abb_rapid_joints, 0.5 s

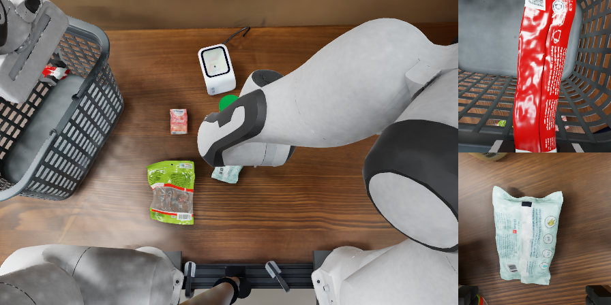R joints 21 13 20 -152 38 158 67, 291 22 96, -22 21 -95, -31 -94 -14, 78. L joints -4 -12 27 -138 -6 119 -1, 409 398 315, -5 -23 -97, 95 -31 2, 27. Camera 26 26 902, 32 2 -95, 0 -100 -2
T_ROB_R: MoveAbsJ [20.7,13.4,20.0,-151.6,37.5,157.9,66.9], vmax, fine, tool0;
T_ROB_R: g_MoveTo 78.0;
T_ROB_L: MoveAbsJ [-3.8,-12.2,26.8,-138.3,-6.3,119.2,-0.9], vmax, fine, tool0;
T_ROB_L: g_MoveTo 27.4;

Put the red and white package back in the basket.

T_ROB_R: MoveAbsJ [21.3,16.1,20.5,-150.1,38.7,159.8,67.7], vmax, fine, tool0;
T_ROB_L: MoveAbsJ [-2.7,0.6,30.0,-135.6,-11.7,125.1,12.2], vmax, fine, tool0;
T_ROB_L: g_MoveTo 23.6;
